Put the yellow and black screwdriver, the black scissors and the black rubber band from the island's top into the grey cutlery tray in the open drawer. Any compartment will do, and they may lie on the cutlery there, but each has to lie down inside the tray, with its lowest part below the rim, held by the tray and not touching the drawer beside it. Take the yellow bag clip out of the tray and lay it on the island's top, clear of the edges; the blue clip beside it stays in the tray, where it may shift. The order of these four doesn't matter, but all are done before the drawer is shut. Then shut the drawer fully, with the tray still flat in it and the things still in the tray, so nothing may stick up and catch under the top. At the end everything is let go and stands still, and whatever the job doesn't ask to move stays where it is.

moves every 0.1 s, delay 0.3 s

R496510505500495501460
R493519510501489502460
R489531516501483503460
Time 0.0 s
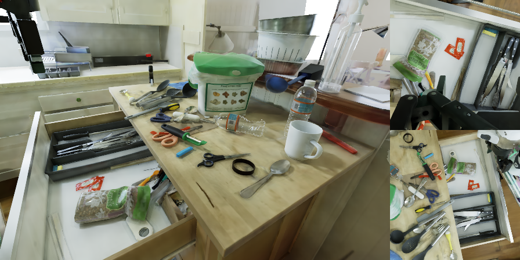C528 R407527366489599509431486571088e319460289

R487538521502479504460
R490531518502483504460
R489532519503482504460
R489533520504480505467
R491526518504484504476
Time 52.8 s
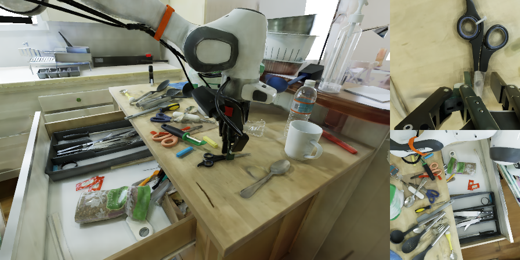C528 R525581365499600497474502597030e412480355

R507503501501499499490
R504503500
R502503501
R500503501
R500503500
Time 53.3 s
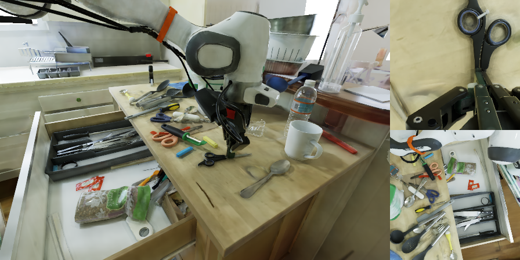C528 R528582366500600500475500597004e413481355

R499503500
R499503500
R499502500
R498497499
R496492498
R496482498
R496472498
R496458498
R494445497
R491444496
R489448496
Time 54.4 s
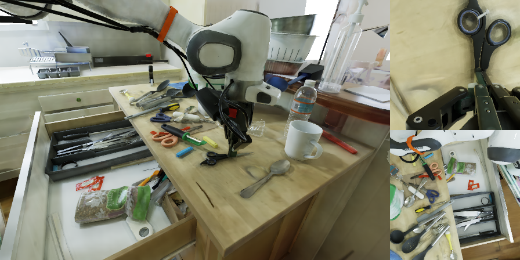C528 R529580366502600501474500597004e413481354

R488462495498500503496
R487476494497500503496
R488484493497500503496
R488488492496501503496
R488488492496501502496
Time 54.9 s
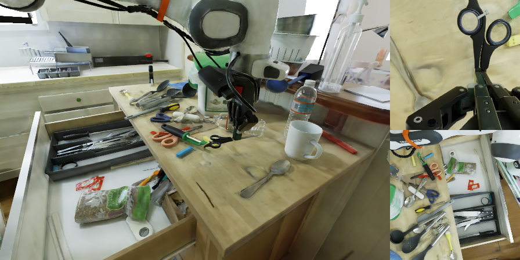C528 R530567367502600503474498597004e411478353

R489488492496501502496
R490488494497501502496
R492490497
R494494499
R496498500
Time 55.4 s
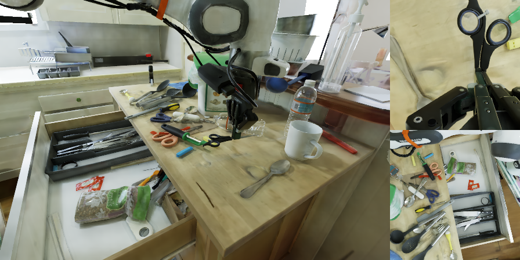C528 R529566366501600501473499596004e411477353

R498502500
R498503500
R499503500
hold
hold
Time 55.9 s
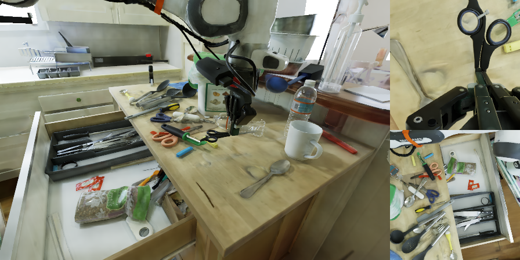C528 R527563365500600500474500597004e410476353

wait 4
R489500504500499499496
R477500508
R464501511500497499496
R455500514501497500496
R449499514501497500496
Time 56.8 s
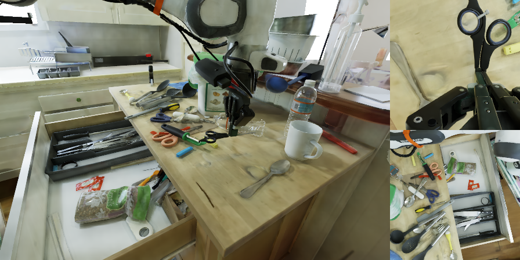C528 R525564366500600499474500597004e408474353

R459499508
R459498507
R458499507501498499496
R454499509
R463498508
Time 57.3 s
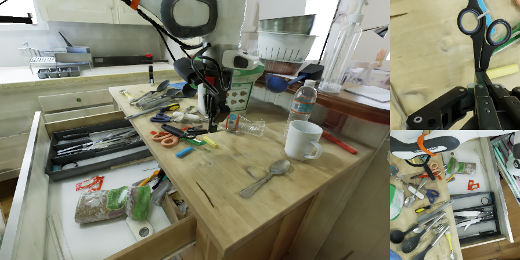C528 R512565371499600499471501596004e398466354

R462497509501498499496
R461497509
R457497510501498499496
R466496508
R465495508501498498496
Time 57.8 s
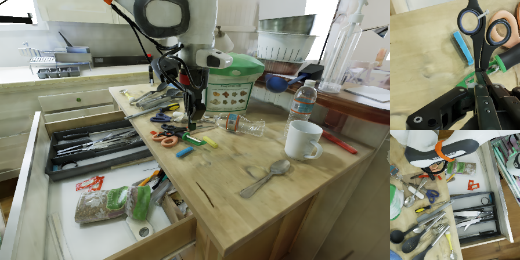C528 R496566376499600499468501595004e388457350

R464495508501498498496
R460495509
R468495508
R467494508502499498496
R466494509502498498496
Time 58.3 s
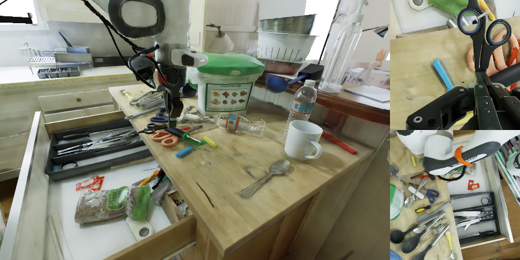C528 R482566380499600498465501594004e380452345

R461494511502498498496
R470494509
R468493510502499498496
R467493511502499498496
R462493512501499498496
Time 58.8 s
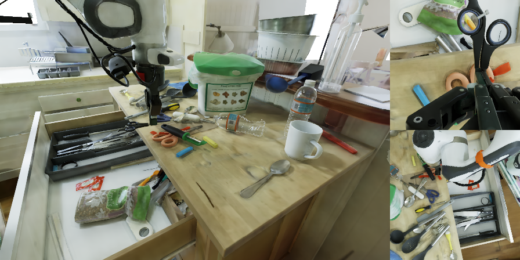C528 R466567384499600498462501592004e372448337

R471493510
R470493511502499498496
R469493511
R465493512502499498496
R473493510
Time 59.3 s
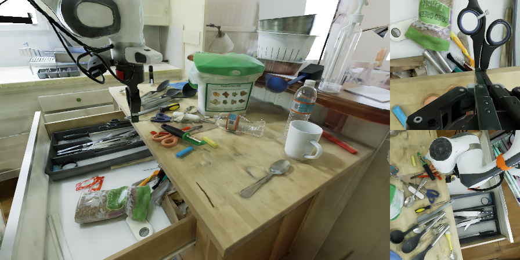C528 R453567388499600498459501591004e366446330

R472494511502499498496
R471496512501499498496
R466499514501499498496
R475498512
R476503514501499498496
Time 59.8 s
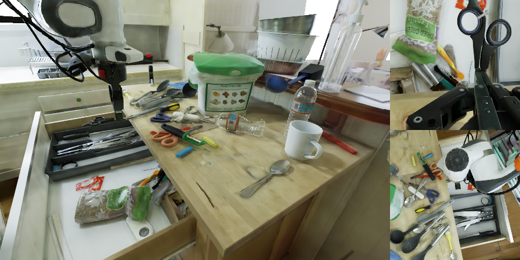C528 R438568392498600499456500590004e361445323

R477507515
R474512518501499498496
R481509515
R484514517501499499496
R486520519
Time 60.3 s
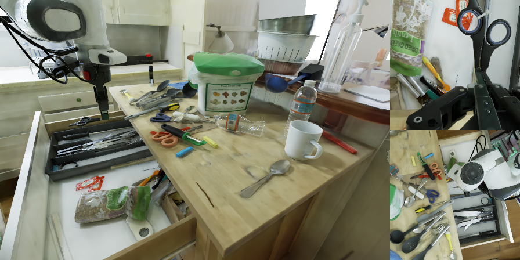C528 R425571397499600499453500588004e358444321

R485527523501499499496
R490523520
R492528522
R494532524501501501496
R493537527
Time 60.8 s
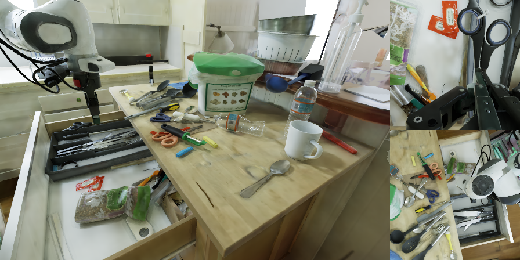C528 R415578402500600499449501586004e359444324

R496531523500501501496
R497535522500500501496
R499538523
R499543524500500500496
R502534520
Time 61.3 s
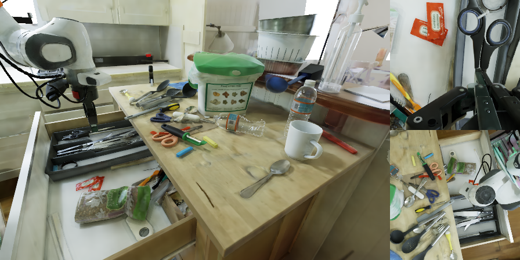C528 R409589407500600500447500585004e362445335

R505538518
R507541518
R509541517
R510544515
R511543513
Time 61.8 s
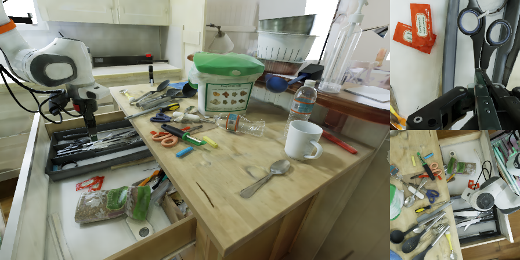C528 R405603411501600500447501585004e365449350

R513541512
R514536510
R515526510
R514522510
R513519510
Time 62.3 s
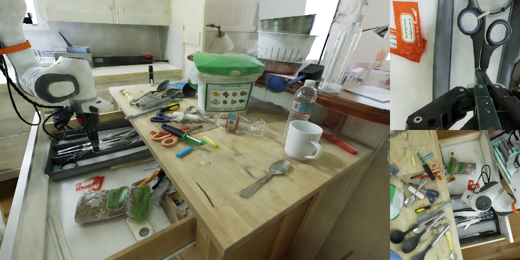C528 R404616412501600499447501585004e368455362

R512518510
R512517509
R512517509
R512517509
R511516509
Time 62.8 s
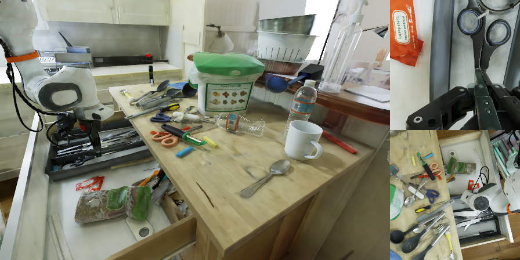C528 R404622412501600499446502584004e371459368

R511515508
R511513508
R511511508502501501520
R511509508502501501520
R511507508501501501518
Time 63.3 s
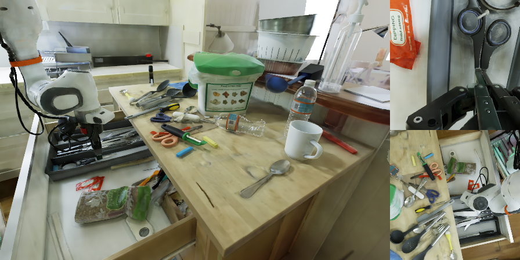C528 R404625412501600499446502584004e372461371

R511507507501500501509
R511507508
R509507506
R506506504
R502504502
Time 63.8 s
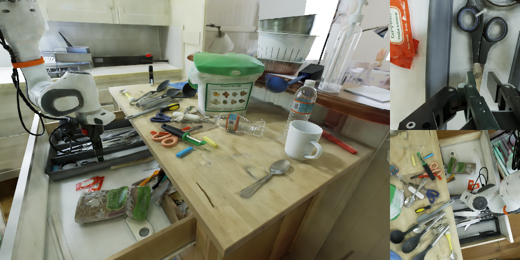C528 R406626414501600500446501584024e374462372

hold
R498499500
R499497499
R499497499
R499497499
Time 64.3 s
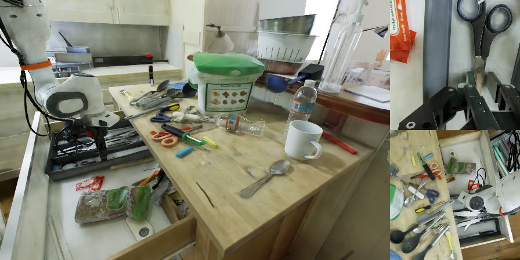C528 R407628415500600500446500584024e376464373

R499497499
R499497499
R499497499
R499497499
R499497499
R499497499
R499498498
R499499498
R499499497
R499500498
R499500498
hold
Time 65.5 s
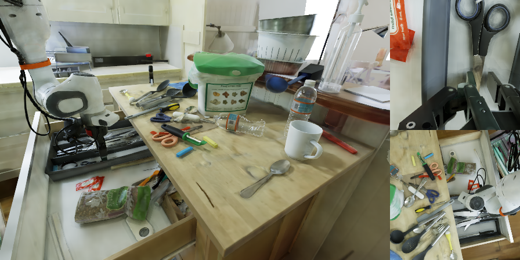C528 R407627415501600500446500584024e375464373

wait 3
R501496500
R501492500
R501480500
R500469500
R500449500500500500514
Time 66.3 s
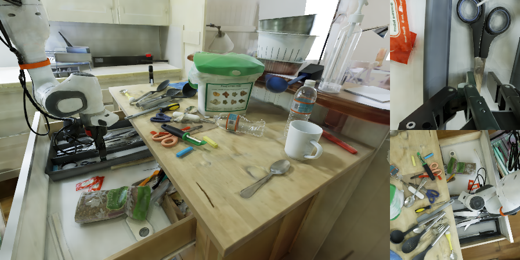C528 R407627414500600500447500585024e375463372

R499434500501500500514
R501423500502499498511
R501417498503499496500
R502417496503500495500
R503418495504500495500
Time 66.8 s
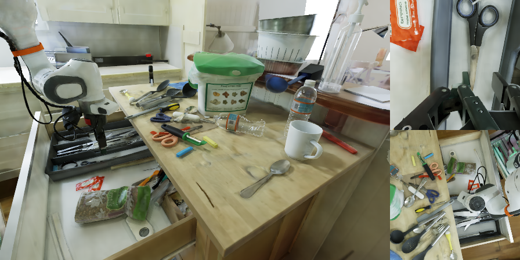C528 R408613415500600500446500584037e369456362

R509420497504500494500
R515421500504499493500
R530430508504499492500
R545437515504500491500
R555457519503500492500
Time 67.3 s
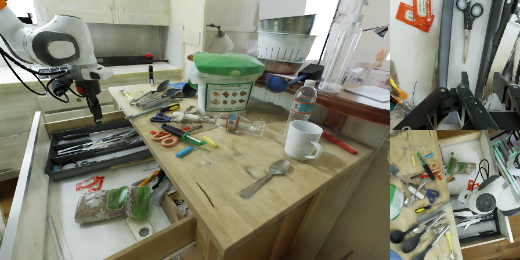C528 R410580416504600504443498582038e361445334

R558475522501499492500
R559489523500498493500
R547498519499499494500
R548505522499499494500
R550508526499499495500
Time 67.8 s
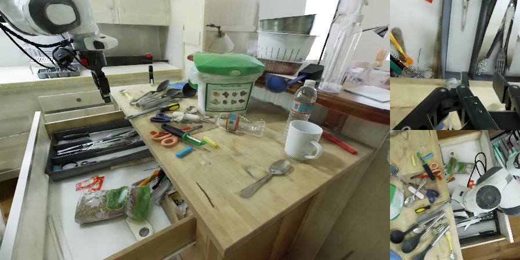C528 R421563421509599512442496581038e359444324

R556509531500499495500
R549509528501499495500
R552511529501499494500
R553511530501499494500
R557511532501499494500
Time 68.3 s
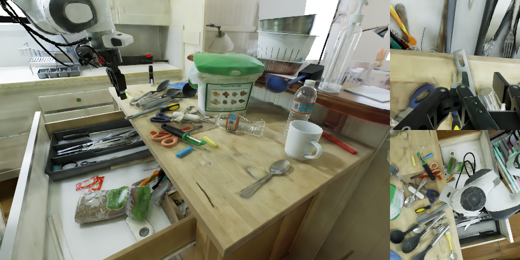C528 R434562426512599512441498580038e362445333

R550510527501499495500
R551511528501499494500
R553512529501499494500
R555512531502499494500
R549512527501499495500
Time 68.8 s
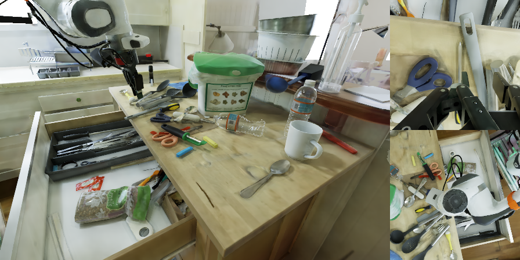C528 R448563434515598514440498580038e367448345

R546513526501499495500
R542512524501498495500
R538511523501498495500
R534511521501499495500
R530511520501499496500
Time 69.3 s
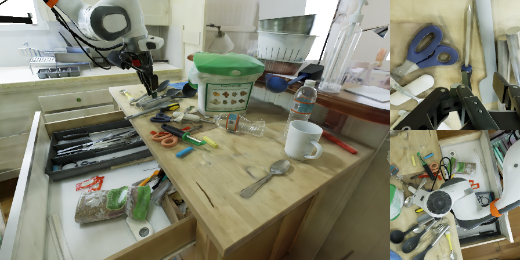C528 R459564440517597516439498579038e371452354

R527511518501499496500
R525511517501499496500
R524511515501499497500
R523511515501499497500
R523511515501499497500
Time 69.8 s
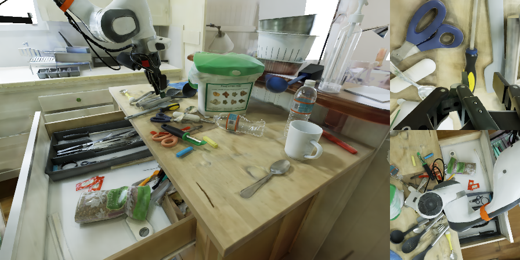C528 R466564444519597517438499579038e374455359

R520511513500500497500
R517511512
R515510511
R513510509
R512510508
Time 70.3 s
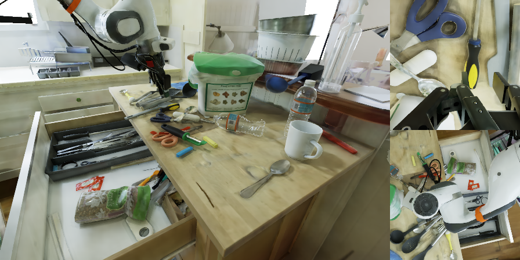C528 R469565445520596517438499578038e376456361

R512510508
R511509507
R509507506
R506503504
R502500502
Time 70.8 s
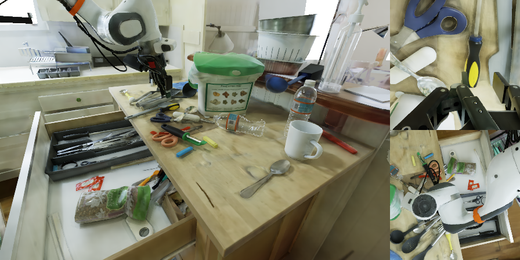C528 R471566447521596517438500578038e377458363

R500498500
R498497499
R498498498
R498498498
R498498498
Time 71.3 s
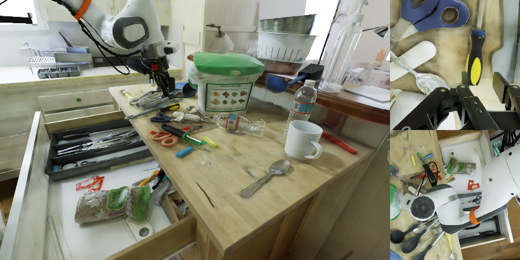C528 R473568448522596517438500578038e378459365

R498498498
R498498498
R498498498
R498498498
R498499498
R498500498
R498501497
R498501497
R498501498
hold
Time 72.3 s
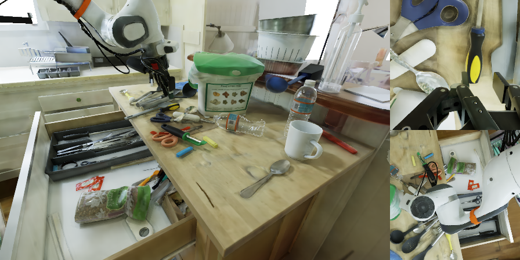C528 R473567448522596517438500578038e378459364

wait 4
R503511503
R506521506
R508529508501500499500
R512534511
R513533511
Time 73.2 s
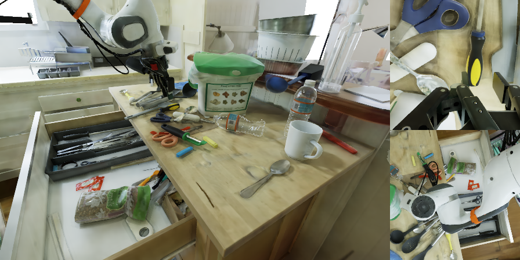C528 R473568448522596517438500578038e378459364

R513529511
R513523511
R513517512
R512513512
R511510511
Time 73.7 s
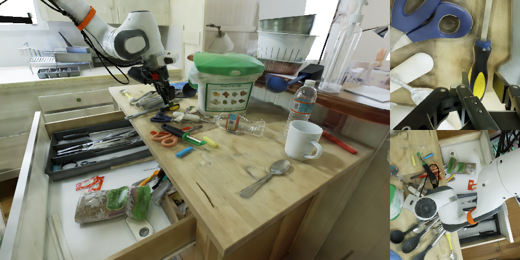C528 R474577448523596516438502578038e380462368

R510508510
R510506510
R509506510502499500462
R509506510502499500462
R508506508501498500466
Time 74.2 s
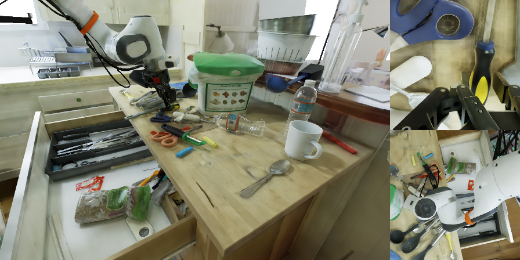C528 R474580449523596516438502579038e382464370

R506505505501498500475
R503505502500499500477
R501505500500499500477
R499505499499500500477
R498505498
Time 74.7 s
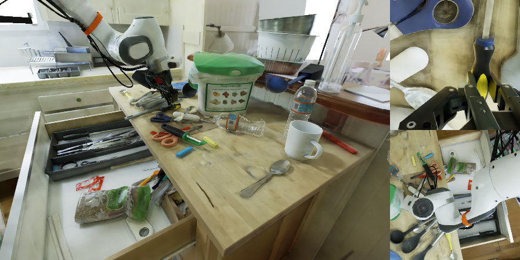C528 R477580451523596518438500578023e383466371

R498505498
R498505498
R498504498
R496500497
R494496495
R492486494
R490477492
R486462489
R483449486
R481448483
R480452480
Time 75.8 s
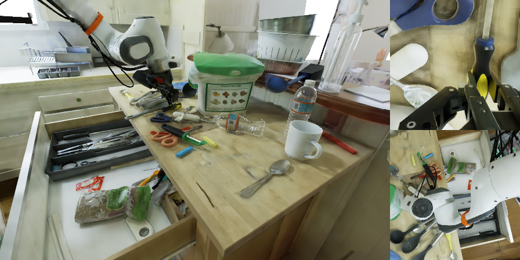C528 R477579452523595519438500578023e382465371

R482466481
R484479482498502501490
R486488484497502501490
R488492485497502501490
R489492486497502501490
